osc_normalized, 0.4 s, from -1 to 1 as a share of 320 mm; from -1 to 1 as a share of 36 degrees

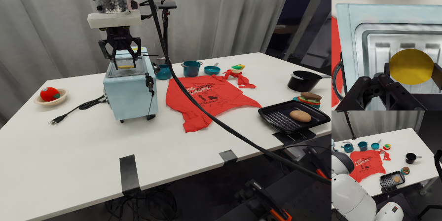R 694 316 219, 4 -1 -100, 22 98 0, 64. Camera 159 382 404, 72 -30 -62, -41 -91 -3

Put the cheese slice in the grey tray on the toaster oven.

[0.028, -0.005, -0.015, 0.000, 0.000, 0.000, -0.21]
